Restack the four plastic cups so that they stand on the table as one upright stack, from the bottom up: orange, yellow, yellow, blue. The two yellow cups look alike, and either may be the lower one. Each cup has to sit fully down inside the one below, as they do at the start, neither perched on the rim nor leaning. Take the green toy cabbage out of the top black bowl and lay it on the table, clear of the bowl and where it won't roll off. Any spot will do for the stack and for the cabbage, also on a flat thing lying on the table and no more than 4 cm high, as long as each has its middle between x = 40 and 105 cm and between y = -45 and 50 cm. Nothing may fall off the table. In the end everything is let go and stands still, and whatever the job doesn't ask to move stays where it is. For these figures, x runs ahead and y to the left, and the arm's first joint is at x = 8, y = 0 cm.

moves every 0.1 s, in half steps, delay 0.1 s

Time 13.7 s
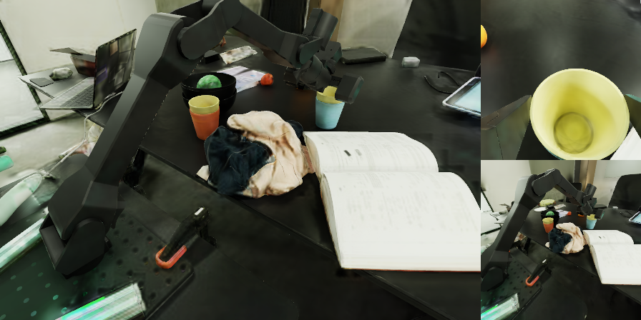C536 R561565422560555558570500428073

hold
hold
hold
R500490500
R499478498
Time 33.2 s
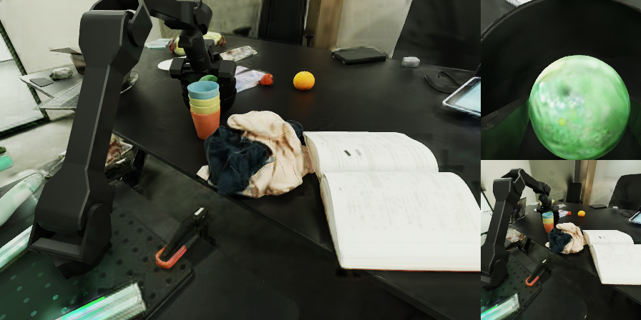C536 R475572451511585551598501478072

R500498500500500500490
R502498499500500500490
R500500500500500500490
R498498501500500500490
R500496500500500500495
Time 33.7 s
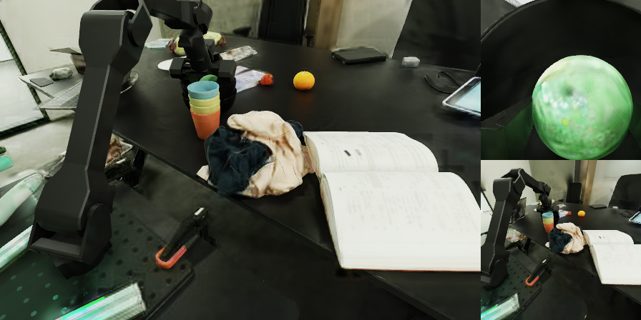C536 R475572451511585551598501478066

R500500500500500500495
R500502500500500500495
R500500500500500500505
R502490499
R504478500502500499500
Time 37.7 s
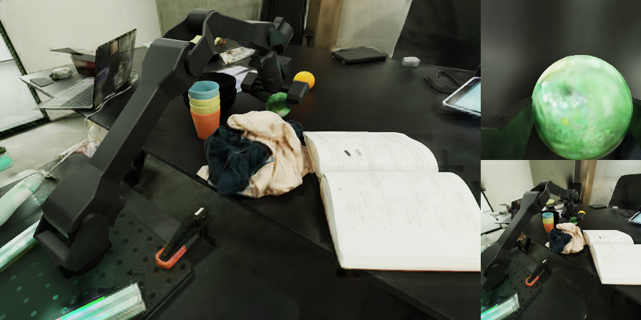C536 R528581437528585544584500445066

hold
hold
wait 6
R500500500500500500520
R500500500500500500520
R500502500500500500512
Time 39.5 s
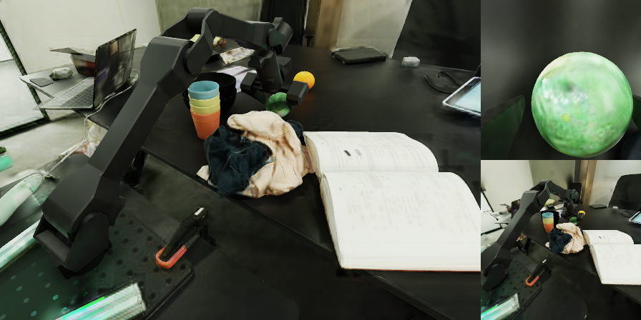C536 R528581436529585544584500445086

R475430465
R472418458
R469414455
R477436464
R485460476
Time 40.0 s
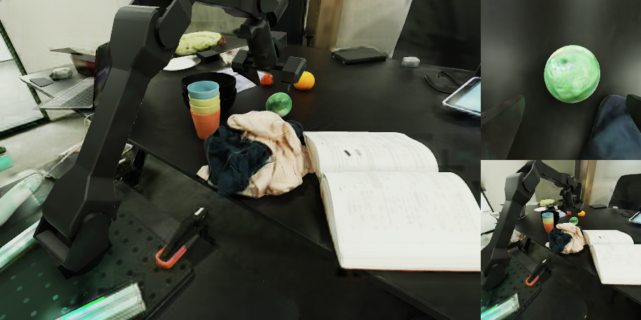C536 R522562428529585544584500445086

R493484490
R498496496
hold
hold
hold
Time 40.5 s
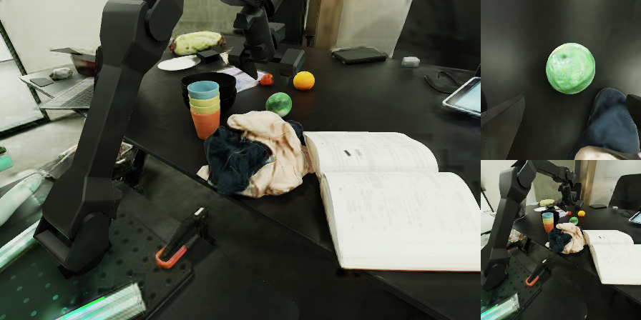C536 R521559426529585544584500445086

hold
hold
hold
hold
hold
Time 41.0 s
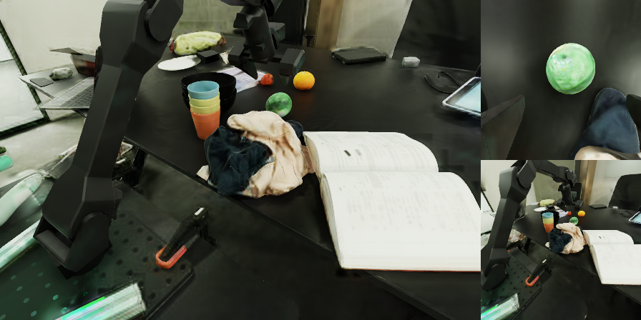C536 R521558426529585544584500445086

hold
hold
hold
hold
hold
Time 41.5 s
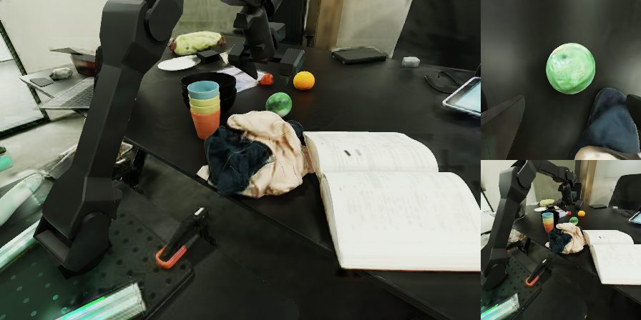C536 R520558426529585544584500445086

done
